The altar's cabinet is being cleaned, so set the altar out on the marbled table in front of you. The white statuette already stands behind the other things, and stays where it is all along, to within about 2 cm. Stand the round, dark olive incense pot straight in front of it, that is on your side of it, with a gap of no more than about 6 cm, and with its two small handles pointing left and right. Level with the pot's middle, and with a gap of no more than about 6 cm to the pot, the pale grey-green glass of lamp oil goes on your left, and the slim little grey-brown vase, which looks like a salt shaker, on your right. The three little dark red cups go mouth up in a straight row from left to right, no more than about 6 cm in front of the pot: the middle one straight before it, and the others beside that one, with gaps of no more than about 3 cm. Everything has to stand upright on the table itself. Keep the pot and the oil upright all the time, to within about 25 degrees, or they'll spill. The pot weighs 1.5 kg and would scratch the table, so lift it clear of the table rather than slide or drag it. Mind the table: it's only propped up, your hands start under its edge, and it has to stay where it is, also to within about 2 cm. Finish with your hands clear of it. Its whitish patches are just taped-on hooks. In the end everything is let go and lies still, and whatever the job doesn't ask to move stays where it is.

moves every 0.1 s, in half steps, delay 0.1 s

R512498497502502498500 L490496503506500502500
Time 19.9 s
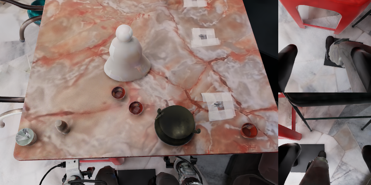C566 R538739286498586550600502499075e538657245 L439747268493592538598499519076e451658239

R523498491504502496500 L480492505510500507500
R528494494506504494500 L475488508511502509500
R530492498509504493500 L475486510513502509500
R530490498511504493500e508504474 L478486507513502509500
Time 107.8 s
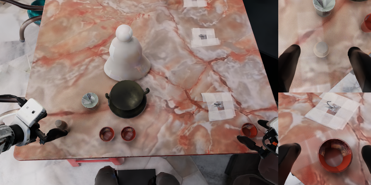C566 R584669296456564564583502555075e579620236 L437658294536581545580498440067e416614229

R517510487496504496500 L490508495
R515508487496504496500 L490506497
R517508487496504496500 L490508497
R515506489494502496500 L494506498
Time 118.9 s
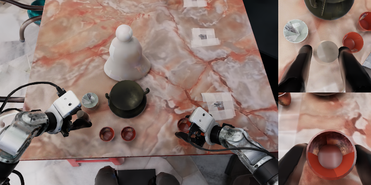C566 R530670297436566540554501584049e578620242 L458658299545582536564499423035e419621245

R458500493500490500490 L514500499
R462500494502490500490 L512500499498504500490
R462500492502490500490 L514500499498506500490
R460500493502490500490 L514500499498506500490
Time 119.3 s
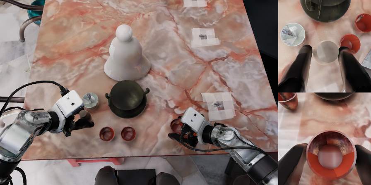C566 R525670296435566538551501586049e577622244 L460657299546582535562499422035e419621246

R458500493502490500490 L514502497498506500490
R458500491502490500490 L512502499
R458500491500490500490 L514500499500506502490
R458500491500490500490 L516498499500506502490
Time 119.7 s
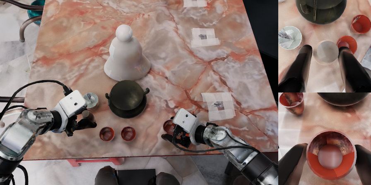C566 R519670296434566535548501588049e576624246 L463657299547582533560498420035e420621248

R462500492502490500490 L512500499
R462502492502490500490 L512502499498504500490
R462502492502490500490 L514500499500506500490
R462502492502492500490 L516500499500506500490
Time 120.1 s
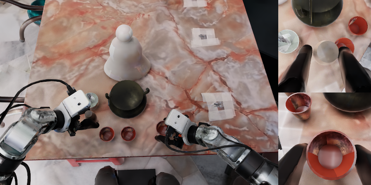C566 R514671295432566532544502590049e575627249 L465656299548582532557499418035e420622249

R466502492502492500490 L514500501
R466500494504492502490 L514500501500504500490
R468500494504492502490 L512500499500506500490
R474498494504492500490 L510500499e500490506
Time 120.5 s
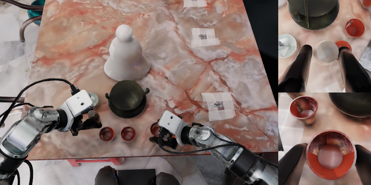C566 R510672294432566531542502591049e573629251 L467656298549582531555498417035e421622250

R476500496504492500490 L510500501
R478502497502494500490 L512500499498504500490
R478504497502494502490 L512502499
R482506497 L512500499
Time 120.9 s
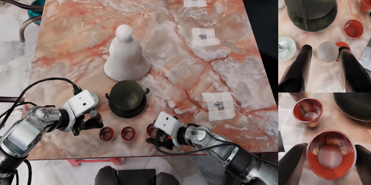C566 R507673293431566529541502591049e572630252 L468655299549582531553500415035e421621251

R482504497504496500490 L510502499498504500490
R482502499504494500490 L510500501
R482502499504494500490 L508500501
R482502499504494502490 L508500501
